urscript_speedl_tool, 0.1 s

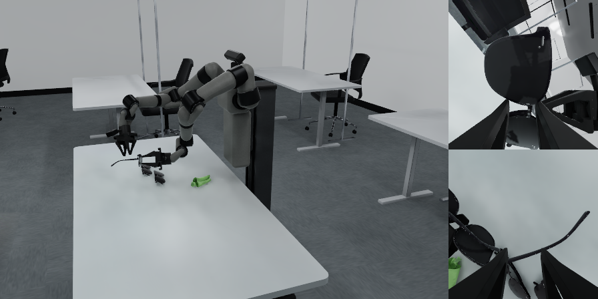R -472 673 1794, 14 86 -49, -86 35 37, 35. L -386 682 1724, -99 1 -14, -7 -90 44, 28. Base. Camera 840, 0 34 94, 100 0 0

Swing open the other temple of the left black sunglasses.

speedl(in_tool([0.065, -0.102, 0.015, 0.04, -0.07, -0.68]), a=5) # right
rq_move(155) # right
speedl(in_tool([0.000, 0.000, 0.000, 0.00, 0.00, 0.00]), a=5) # left
rq_move(189) # left
set_base([0.000, 0.000, 0.00])
